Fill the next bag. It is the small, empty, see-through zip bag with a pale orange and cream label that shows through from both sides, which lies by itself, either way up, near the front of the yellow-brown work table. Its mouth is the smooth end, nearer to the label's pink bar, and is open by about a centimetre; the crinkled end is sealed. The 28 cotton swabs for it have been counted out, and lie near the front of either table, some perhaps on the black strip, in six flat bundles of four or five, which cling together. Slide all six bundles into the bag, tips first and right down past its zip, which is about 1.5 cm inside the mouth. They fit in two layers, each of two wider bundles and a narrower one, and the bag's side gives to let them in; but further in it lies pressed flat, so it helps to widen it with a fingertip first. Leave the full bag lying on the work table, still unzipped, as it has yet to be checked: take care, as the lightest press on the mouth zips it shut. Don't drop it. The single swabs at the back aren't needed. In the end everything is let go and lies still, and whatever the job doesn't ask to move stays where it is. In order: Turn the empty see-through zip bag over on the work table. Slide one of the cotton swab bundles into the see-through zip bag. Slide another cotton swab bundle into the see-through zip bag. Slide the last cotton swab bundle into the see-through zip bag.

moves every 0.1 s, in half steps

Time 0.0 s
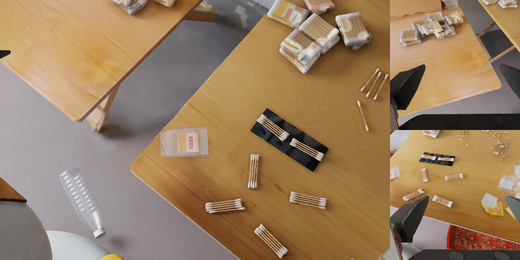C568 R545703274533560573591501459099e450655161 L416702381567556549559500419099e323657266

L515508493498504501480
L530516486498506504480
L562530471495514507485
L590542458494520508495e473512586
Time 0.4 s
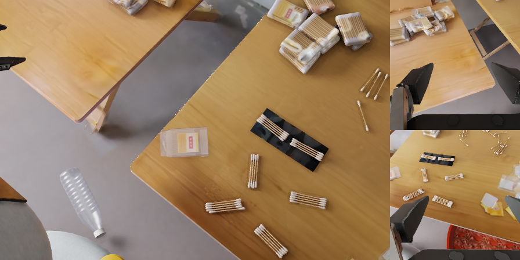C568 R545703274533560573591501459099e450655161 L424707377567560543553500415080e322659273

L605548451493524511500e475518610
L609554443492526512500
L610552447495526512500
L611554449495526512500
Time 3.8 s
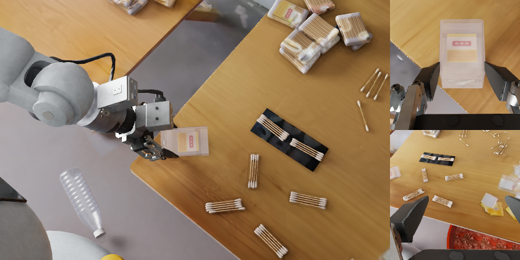C568 R545703274533560573591501459099e450655161 L493747345558581504505501400061e369661372

L497504500
L497504500
L497504500
L497504500
L497504500
L497504500
L497504500
L497504500
L497504500
L497504500
L497504500
R495500507500492494480 L497492500
R490500516499482490480 L497480500
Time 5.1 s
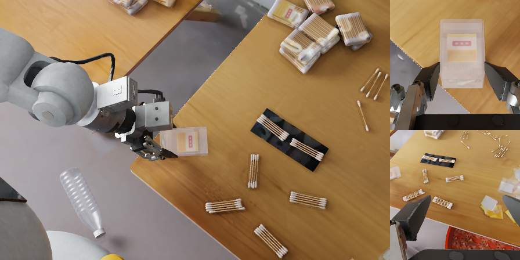C568 R544702275532559575593498462088e452654160 L492747345557582504505501400061e368660372

R476504531500464479485 L500454497494498492500e489468517
R468504543500450469500e566474470 L508432494490494485500e479458518
R462508548502444465500e580480474 L505434488479492476500
R460506552505440462500 L506440476467490467500
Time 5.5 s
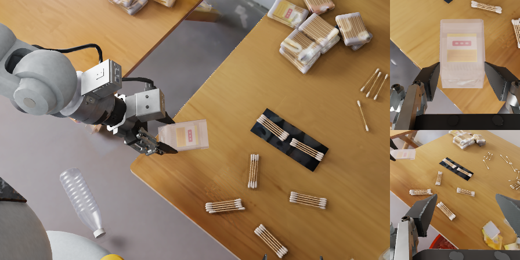C568 R538701285516551585597474498079e465651156 L493736343567574497510488401061e362654373

R462508551508440462500 L499450483459488467500
R464506554510440463500 L503448479455488465500
R466508552513444463500 L500452484450490469500
R466506552516444460500 L498456486447494471500
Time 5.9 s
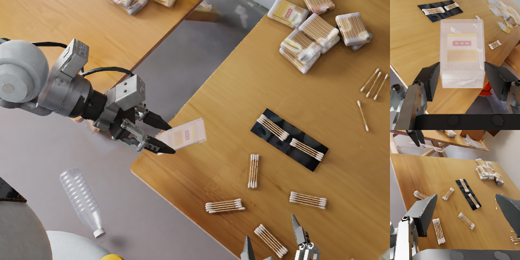C568 R529701296491542590578446533079e483654158 L492726338583552479509451413061e350651369

R464506554519446463500 L501456492444498474500e471508478
R465506555522446464500 L499458490442502478500e482518479
R465506555526448465500 L500458494441504482500
R468504555527450467500 L500458494437508485500
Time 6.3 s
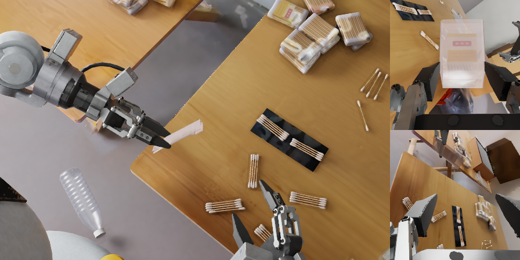C568 R521701307465532588543422546079e501659167 L492716333588525459497417444061e348654366

R468504555530450467500 L500456494436512489500
R468502555532450470500e782298584 L500460494437516493500
R454514544536440465500e768304630 L503460495438520497500
R453522531540434461500e716350661 L502462496439522499500e548538501
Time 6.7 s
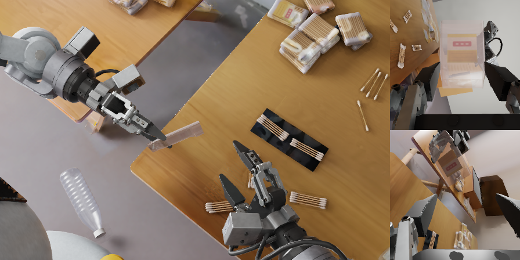C568 R513699323448521583521409536079e530649180 L491707329581497441489401491061e355659367

R468524521546434459500e675386674 L503474500457516499500e539526503
R476524518552430456500e640422675 L504486505474510501500
R487522506546438461500e606442654 L502490506490504501500
R493520501535446468500e577458632 L505494506
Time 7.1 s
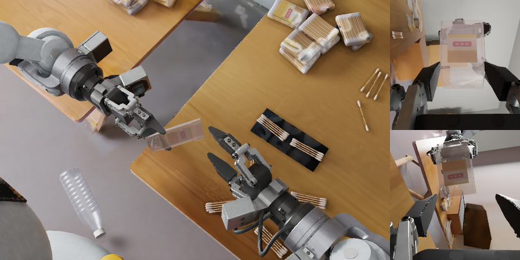C568 R506700328429512569496401514079e547642199 L491704329577487437490401508061e360663367

R503518495517466480500e545470582 L503494503e510486515
R513514500502492493500 L504492502e512486514
R502510496 L503492500
L504492502
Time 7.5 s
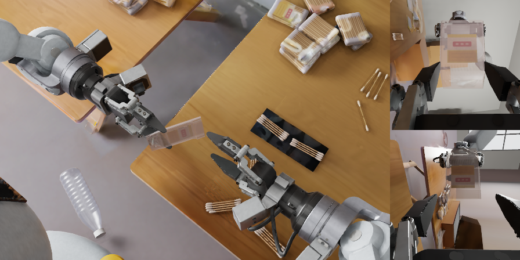C568 R507701328423514563489401509079e552639208 L491704330577487438490401508061e361661369

L502496499
hold
hold
hold
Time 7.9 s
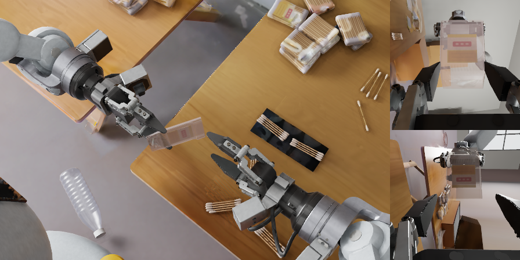C568 R507702328423514563489401509079e552639208 L491704329577487437490401508061e361661369

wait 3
R495500504
R491502508
R477504516
R467506523e509496524
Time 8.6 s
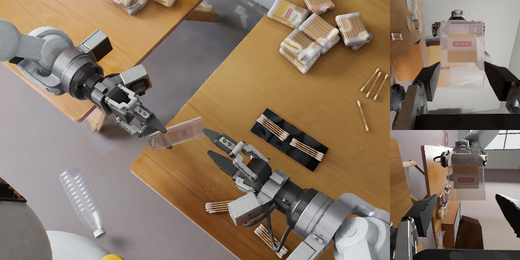C568 R504702330424514563489401509079e552640210 L491704329577487437489401508061e361661369

R461506522e510494528
R463508521
R472504516
R481500511
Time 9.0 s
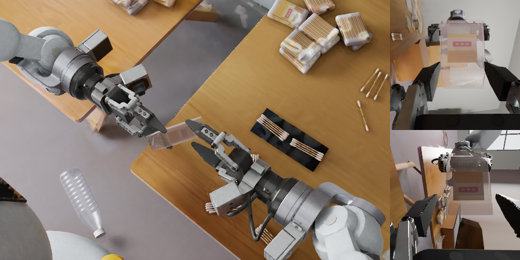C568 R498704334423514563489401509079e554640214 L491704329577487437489401508061e361661369

R491500505500500500476
R494500502500500500476e505490509
R497498500498500501483e506488508
R497502497498500501494
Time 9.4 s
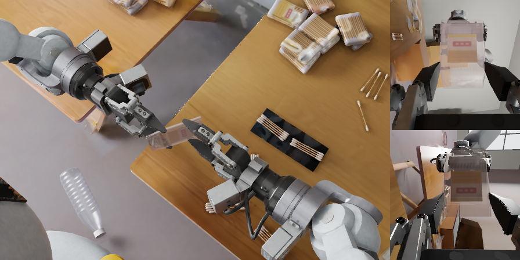C568 R498703335423514563489401508061e554639215 L491704329577487438490401508061e361661369

R499502498500500500494
R499502498500500500494
R499502498500500500504
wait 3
L500498500499500498518
L500498500499500498518
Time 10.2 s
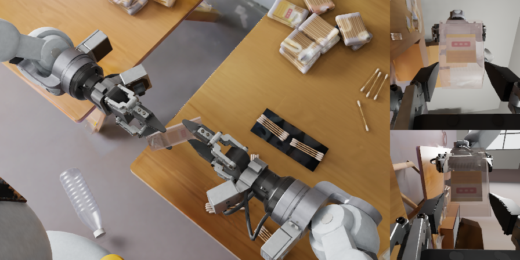C568 R497704335423513563490401508060e554639215 L491703329577486437489401508069e361661369

L500502500500500500514
L498506501
L498506501
L498504501
L498504501
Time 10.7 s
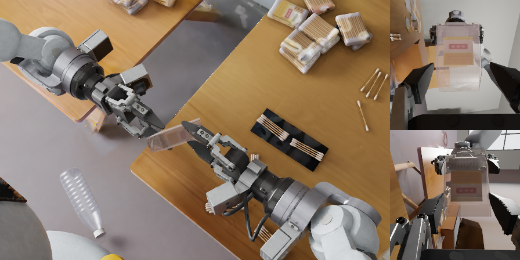C568 R497704334423514563490401509060e554639215 L491703329577486437489401508078e361661369

L488504507
L479506515
L460510533
Re507484512 L445512546e485468513
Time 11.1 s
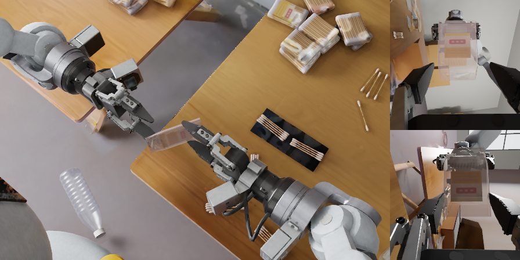C568 R498704335424513563490401508060e554639215 L485704334576486437489401509078e359659369

R501508502488502502500e510478512 L450526555517498496460e489466515
R500518500475502505500 L462536551535498492460
R503534500455510509500 L486542543552500485469
R508548501438518513500 L502550537567502477487
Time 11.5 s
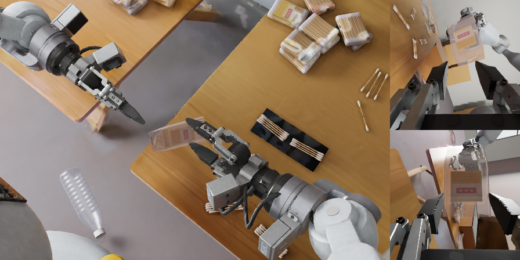C568 R499709336427526563496406534060e556635217 L479713343576499435480404478039e357654371

R507554496429524515500 L513548534572506474500
R507560496426528515500e514462522 L514550532573510472500
R506560498428532514500 L516550531573514472500
R506562498429536512500 L516550531573516472500
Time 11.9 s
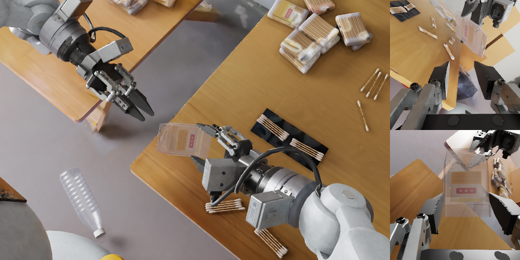C568 R501722337437551559520437575060e558630221 L481725349572521434459436435037e361653373

R506560498432540513500 L514550532573522472500e518508503
R507560499434544511500 L513552531570526475500e520512502
R508560501435550510500e500514528 L519546531563528473500
R508558501438552507500e497524531 L513544528560530475500
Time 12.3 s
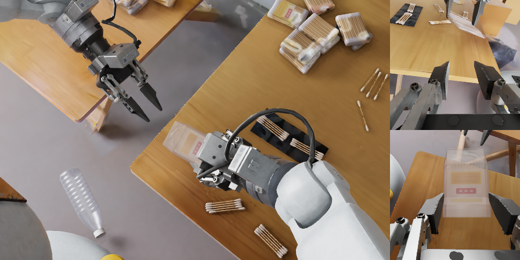C568 R504735337452573548553481582060e558630227 L483736355564542436436483425037e365654375

R504552502453546506500 L511532522544522484500
R503548503464536504500 L507518512525514489500
R503546497478522502500 L505508503512506495500
R507538499492510499500 L501502502
